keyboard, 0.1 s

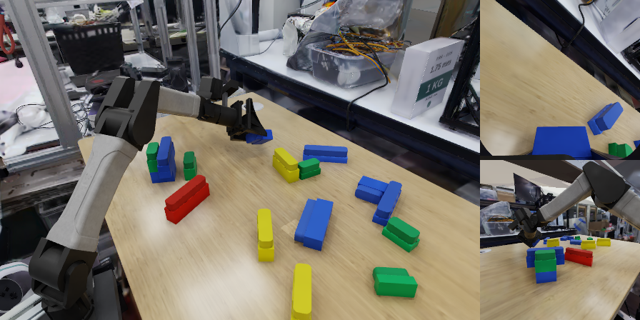R 33 460 818, 83 43 35, 55 -61 -56, 60. Camera 514, -3 55 83, 100 5 0

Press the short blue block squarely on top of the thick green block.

> a6 r3 s3 k4 q2 x41
